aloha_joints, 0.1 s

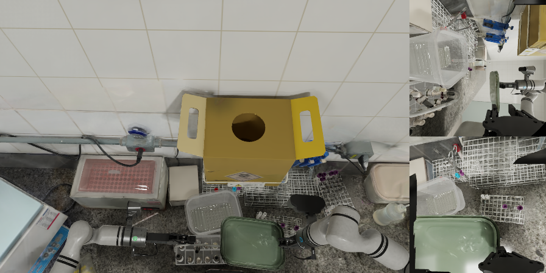R joints 53 38 -99 -113 -57 -98 245, 214 -200 221, -1 17 -99, -2 -99 -17, 2. L joints -4 -61 101 100 26 74 -177, 217 100 257, 1 -98 -17, 0 -17 98, 29. Camera 71 39 1200, 48 3 -88, 4 -100 -1
[-0.066, -1.057, 1.770, 1.739, 0.455, 1.299, -3.085, 0.47, 0.929, 0.670, -1.722, -1.981, -0.993, -1.711, 4.277, 0.02]

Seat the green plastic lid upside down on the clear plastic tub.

[-0.066, -1.057, 1.770, 1.739, 0.455, 1.299, -3.085, 0.49, 1.137, 0.760, -1.829, -1.992, -1.010, -1.681, 4.431, 0.00]
